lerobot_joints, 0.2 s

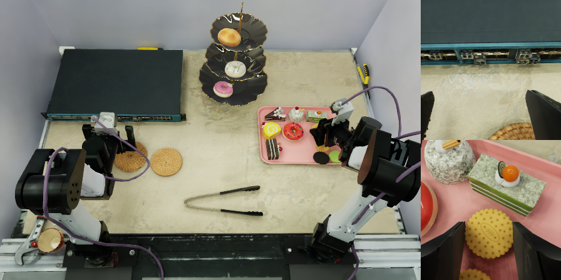R joints -24 103 34 37 -41 -22, 391 -371 23, 85 33 -42, 36 -93 0, 45. L joints -1 97 14 70 0 2, 369 299 53, 97 -2 -23, -2 -100 -3, 88. Camera -147 16 954, 47 -2 -88, -2 -100 1
{"right_j1.pos": -23.7, "right_j2.pos": 103.2, "right_j3.pos": 33.9, "right_j4.pos": 37.4, "right_j5.pos": -40.9, "right_j6.pos": -22.3, "right_grip.pos": 51, "left_j1.pos": -0.6, "left_j2.pos": 96.5, "left_j3.pos": 13.7, "left_j4.pos": 69.9, "left_j5.pos": 0.2, "left_j6.pos": 2.3, "left_grip.pos": 100}

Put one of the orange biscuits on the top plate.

{"right_j1.pos": -23.8, "right_j2.pos": 95.9, "right_j3.pos": 36.2, "right_j4.pos": 26.8, "right_j5.pos": -40.9, "right_j6.pos": -22.7, "right_grip.pos": 41, "left_j1.pos": -0.6, "left_j2.pos": 96.5, "left_j3.pos": 13.7, "left_j4.pos": 69.9, "left_j5.pos": 0.2, "left_j6.pos": 2.3, "left_grip.pos": 100}
